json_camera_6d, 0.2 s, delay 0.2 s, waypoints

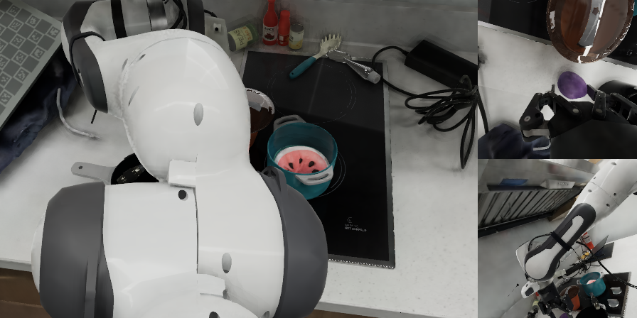R -113 -56 994, 1 65 76, 12 75 -65, 78. Camera 758, -1 -65 -76
{"arm": {"position": [-0.113, -0.056, 0.994], "rotation": [0.993, -0.094, 0.067, 0.115, 0.753, -0.647], "gripper": 0.078}}

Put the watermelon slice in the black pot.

{"arm": {"position": [-0.115, -0.058, 0.994], "rotation": [0.994, -0.085, 0.067, 0.109, 0.754, -0.648], "gripper": 0.078}}
